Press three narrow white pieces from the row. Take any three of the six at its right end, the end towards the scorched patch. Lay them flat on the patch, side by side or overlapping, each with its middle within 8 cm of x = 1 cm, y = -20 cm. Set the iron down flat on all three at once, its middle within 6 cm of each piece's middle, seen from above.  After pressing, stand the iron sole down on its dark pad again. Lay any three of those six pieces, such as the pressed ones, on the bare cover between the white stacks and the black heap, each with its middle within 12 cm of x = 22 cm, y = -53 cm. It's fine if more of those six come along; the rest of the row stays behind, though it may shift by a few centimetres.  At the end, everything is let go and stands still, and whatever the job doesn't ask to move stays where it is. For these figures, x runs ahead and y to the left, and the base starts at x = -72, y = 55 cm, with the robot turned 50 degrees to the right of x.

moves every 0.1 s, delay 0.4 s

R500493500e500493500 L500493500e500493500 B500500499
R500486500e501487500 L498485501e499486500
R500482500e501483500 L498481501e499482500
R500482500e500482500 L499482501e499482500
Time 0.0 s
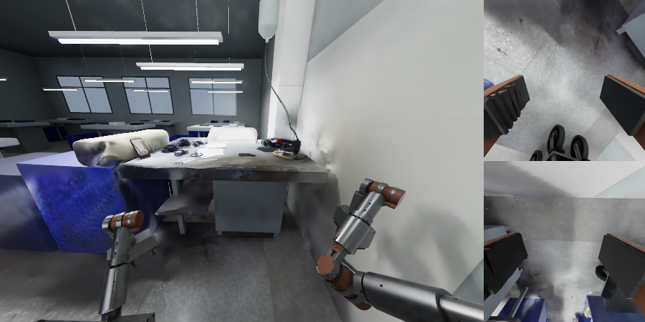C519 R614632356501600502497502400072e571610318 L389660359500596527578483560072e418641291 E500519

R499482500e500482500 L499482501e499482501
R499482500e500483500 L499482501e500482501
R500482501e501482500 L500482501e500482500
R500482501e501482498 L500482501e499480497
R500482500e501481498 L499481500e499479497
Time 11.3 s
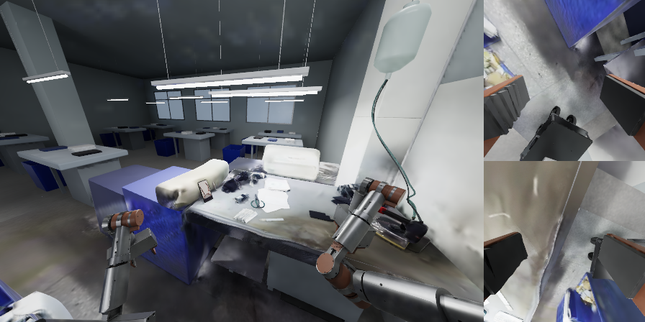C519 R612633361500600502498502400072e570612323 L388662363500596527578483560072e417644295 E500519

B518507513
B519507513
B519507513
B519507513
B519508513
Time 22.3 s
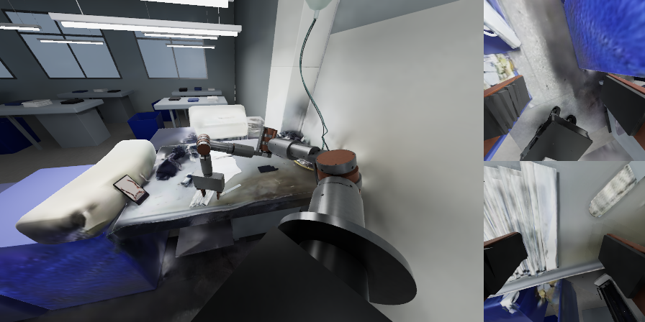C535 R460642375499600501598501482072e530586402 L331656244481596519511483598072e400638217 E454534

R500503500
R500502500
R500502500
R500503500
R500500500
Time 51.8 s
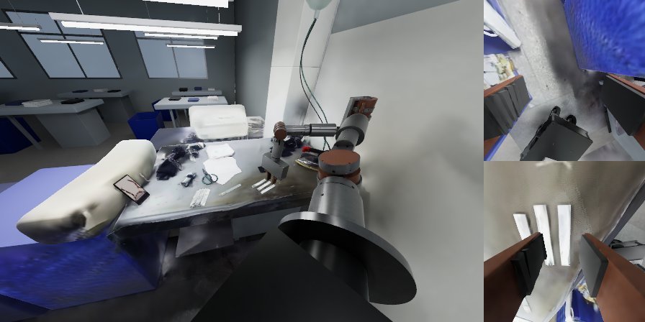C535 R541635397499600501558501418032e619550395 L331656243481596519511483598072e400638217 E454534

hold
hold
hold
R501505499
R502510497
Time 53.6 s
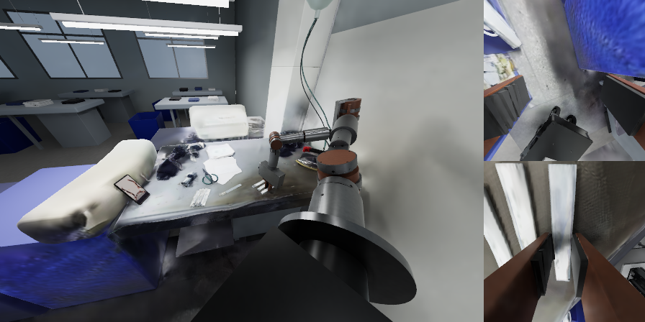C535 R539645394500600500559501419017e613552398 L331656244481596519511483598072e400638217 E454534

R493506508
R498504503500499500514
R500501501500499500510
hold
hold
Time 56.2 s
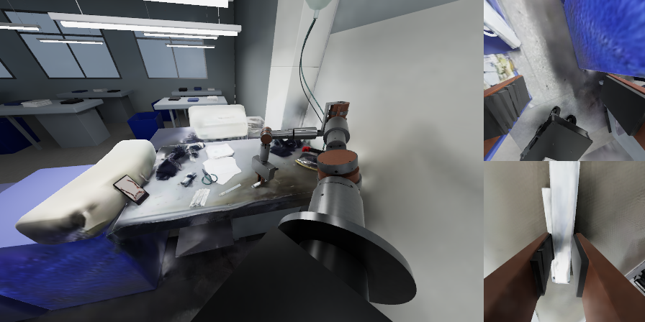C535 R529644406500600501559501419017e605556404 L331656243481596519511483598072e400638217 E454534

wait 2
R500502500
R500504500
R500503500500500500484
R500501500500500500484
R500500500500500500494
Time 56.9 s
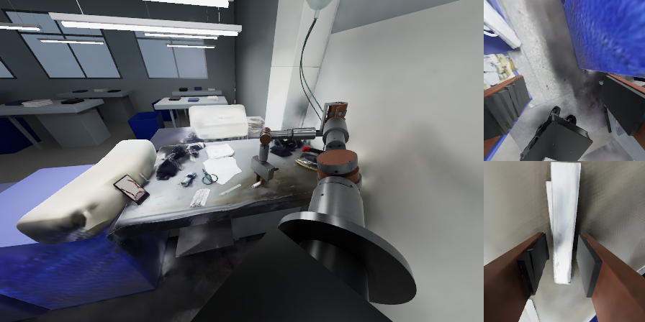C535 R528645407500600501559501419028e604557404 L331656243481596519511483598072e400638217 E454534

R500500500500500500495
R500500500500500500495
R500500500501500500495
R501496500500500500505
R500492500
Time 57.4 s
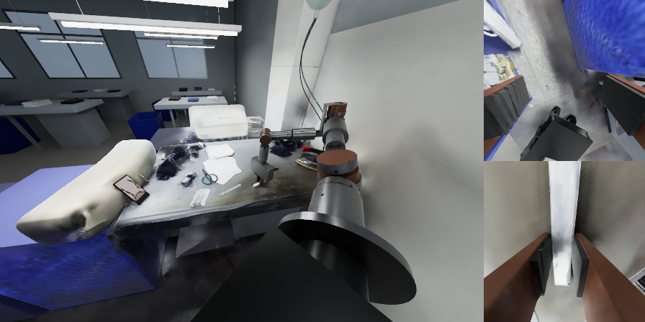C535 R528646406500600500559500419018e604557404 L331656243481596519511483598072e400638217 E454534

R500486501
R500481501
R499484501
R498489500
R499494500
hold
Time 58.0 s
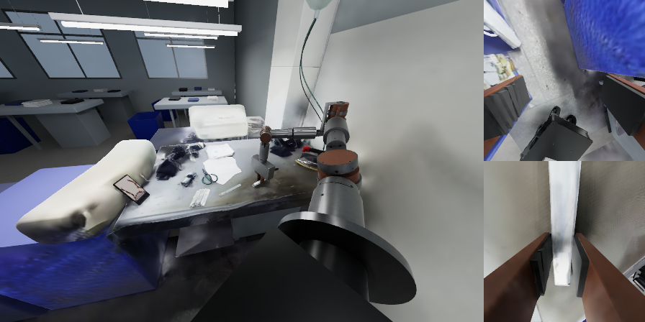C535 R529642407500600500558500419017e604556404 L331656243481596519511483598072e400638217 E454534

hold
hold
B505497500
B509495500
B513492500
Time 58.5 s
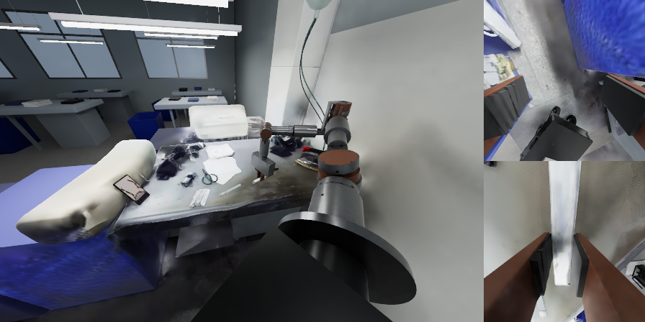C535 R528638407500600500558500419017e605556404 L331656243481596519511483598072e400638217 E454534

B516490500
B517490500
B517490500
B516490500
B516490500
B516490500
B512493500
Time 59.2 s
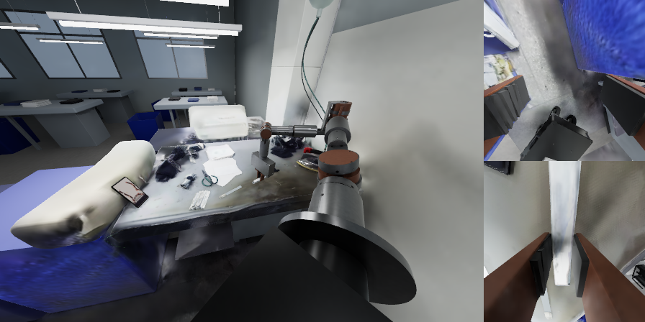C535 R527641402500600500558500418017e604558398 L329658241481596519512483598072e398640214 E454534

B508495500
hold
hold
hold
hold
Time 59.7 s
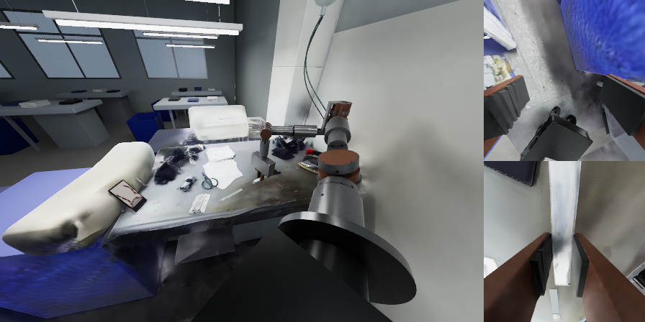C535 R528641400500600500558500419017e605559396 L331659237481596519511483598072e400641210 E454534

R500500506500497500500
R499500513501494500500
R497500527501488500500
R496500539500482500500
R496500546500480500500
R495500549500478500500
R494499549500477500500
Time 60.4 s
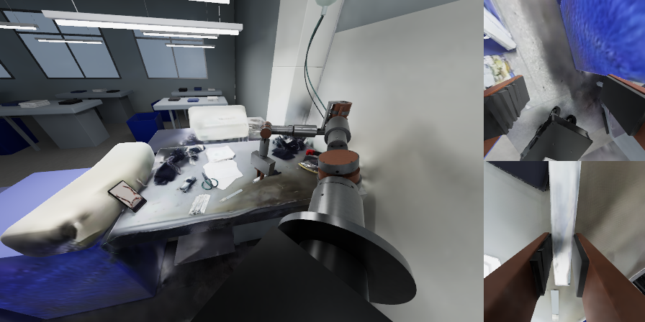C534 R529634410500600501563501423017e605553401 L328653248481596519513483598072e396635220 E454534

R494499549500478500500
R494500550500478500500
R494500550500478500500
R494500549500478500500
R493499549500478500500
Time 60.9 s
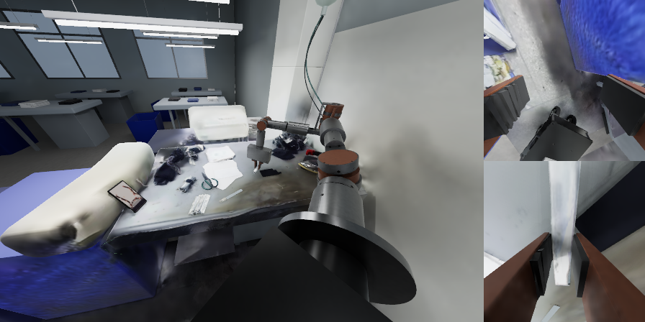C534 R527634435499600501589501455017e598556405 L328653248481596519513483598072e396635220 E454534

R493499547500478500500
R492500545499479501500
R493509531499486501500
R494518516500493500500
R498518506
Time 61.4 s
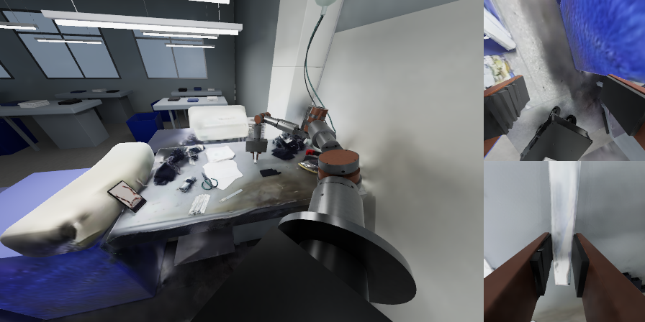C534 R526634463500600501600500498017e583560409 L328653248481596519513483598072e396635219 E454534

R499516500
R500510499500500500514
R500505499500500500505
R500503500
R501503500
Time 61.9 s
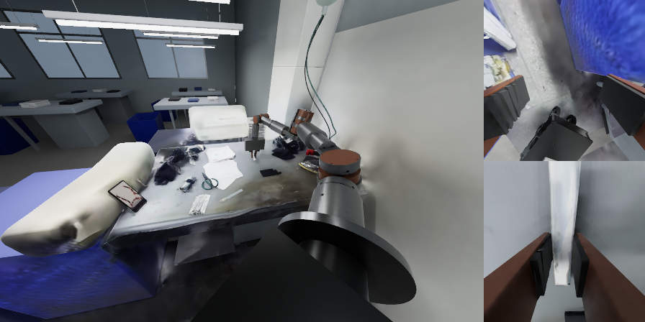C534 R524640475500600501599500516017e569563411 L328653247481596519513483598072e396635219 E454534

R500502500
hold
hold
hold
hold
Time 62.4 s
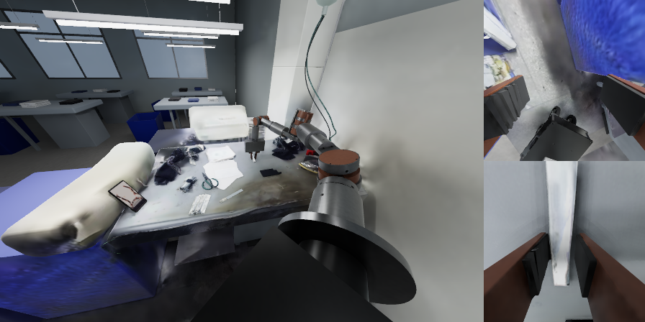C534 R524642474499600501599500516024e569565411 L328653248481596519513483598072e396635219 E454534

R500494500
R500488500
R500495500
R500505500
R500506500500500500489
R500502499499500500489
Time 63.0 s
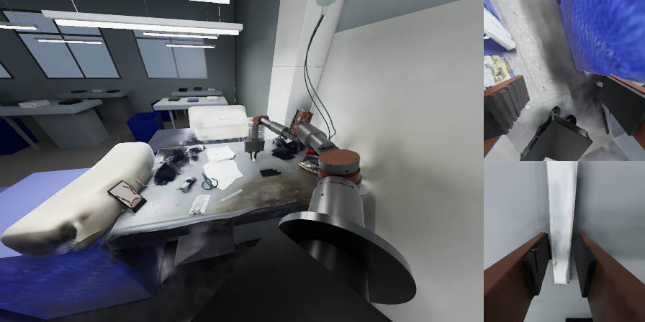C534 R524641474499600501599501516023e569564411 L328653248481596519513483598072e396635219 E454534

R500500499500500500495
R500500500500500500495
R501500500500500500495
R501496500500500500505
R503493500
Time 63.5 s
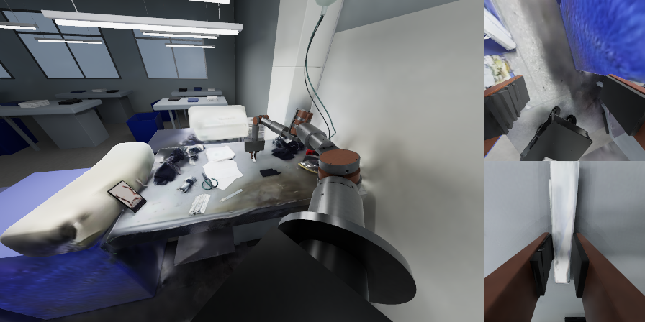C534 R524641475499600501599501516017e569564411 L328653248481596519513483598072e396635219 E454534

R513495503
R522498505
R520503504
R514507503
R507505501500500500514
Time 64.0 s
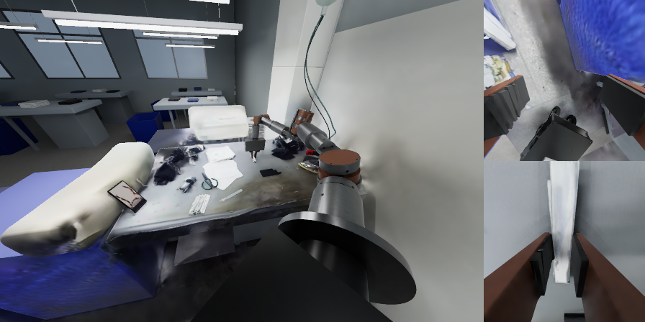C534 R525640475499600501599501516017e570564411 L328653247481596519513483598072e396635219 E454534

R503502500500500500505
hold
hold
hold
hold
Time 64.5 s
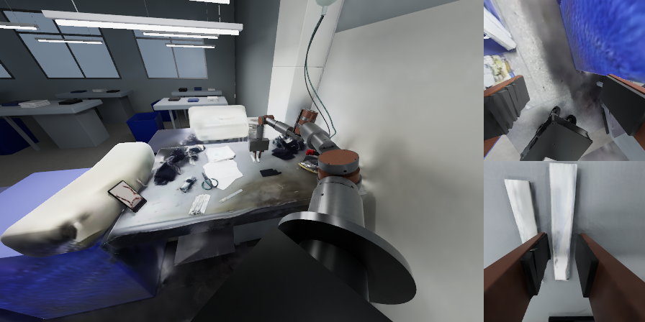C534 R533642476499600501599501516025e574564411 L328653248481596519513483598072e396635219 E454534

hold
R500500500500500500489
R500499500500500500489
R500499500500500500495
R500500500500500500495
R500500500500500500495
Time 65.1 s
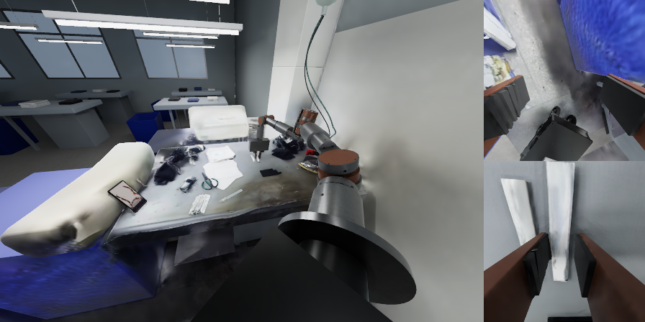C534 R533642476499600501599501515020e575564411 L328653248481596519513483598072e396635219 E454534

R501496500500500500506
R503492501
R513494503
R522498505
R519504504
R513508502
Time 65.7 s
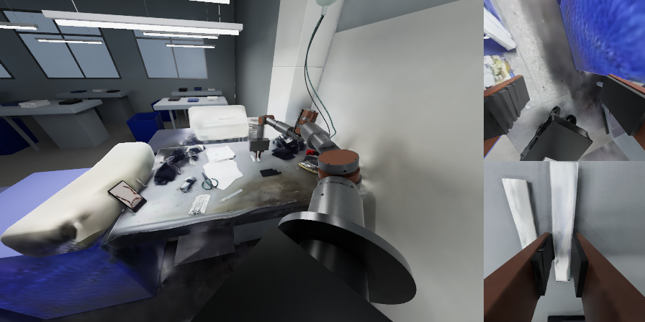C534 R533641476499600501599501516017e575563411 L328653248481596519513483598072e396635219 E454534

R507505500500500500514
R503501500500500500506
hold
hold
hold
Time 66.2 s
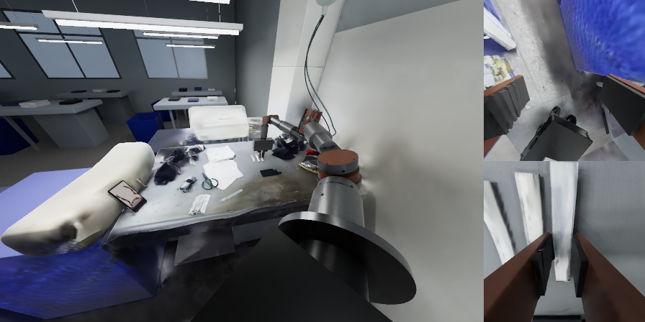C534 R541641477499600501599501516021e579563410 L328653248481596519513483598072e396635219 E454534

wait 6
R500495500
R500489500
R496476500500500500521
R492465499500500500521
R488461499500500501526
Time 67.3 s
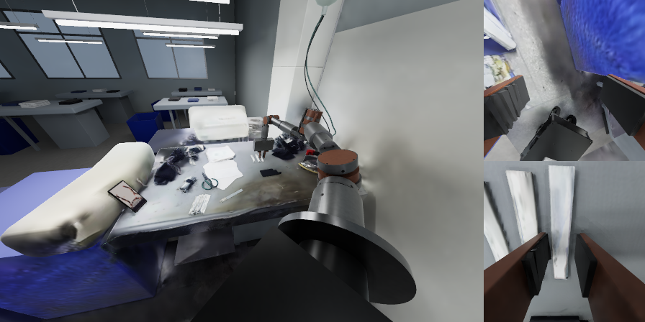C534 R541641477499600501599501516024e580562410 L328653248481596519513483598072e396635219 E454534

R487462499501500501520
R490472500501500500513
R494482500500500500507
R496492500
R499498500
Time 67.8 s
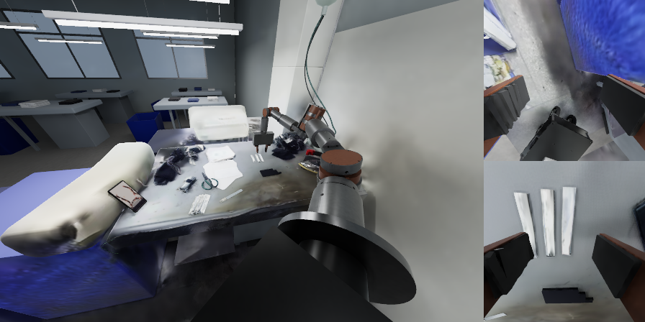C534 R539627476500600500599500516062e578558410 L328653247481596519513483598072e396634219 E454534

hold
hold
hold
hold
hold
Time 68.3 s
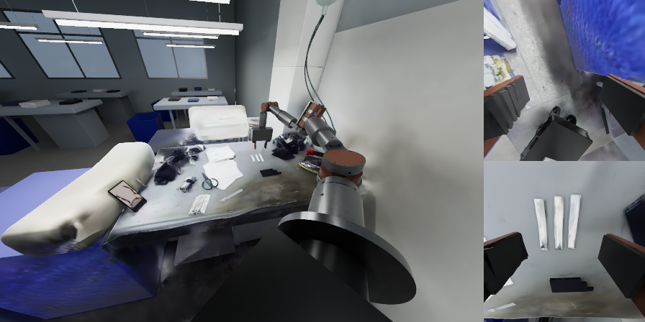C534 R536621476500600501599500516071e576556411 L328653248481596519513483598072e396635219 E454534

hold
hold
hold
hold
hold
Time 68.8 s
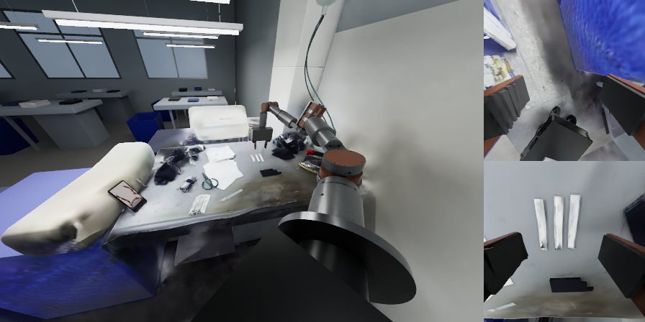C534 R536621476500600501599500516071e577556411 L328653248481596519513483598072e396635219 E454534

hold
hold
hold
hold
hold
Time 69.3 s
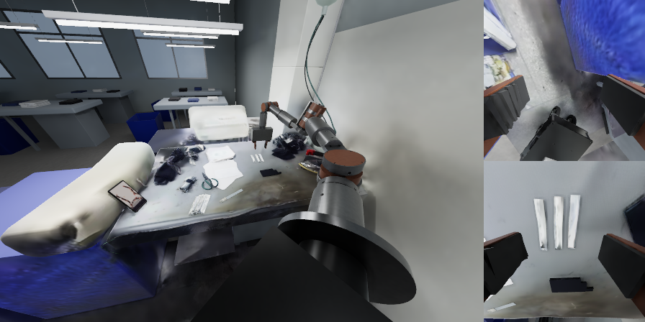C534 R536621476500600501599500516071e577556411 L328653248481596519513483598072e396635219 E454534

done
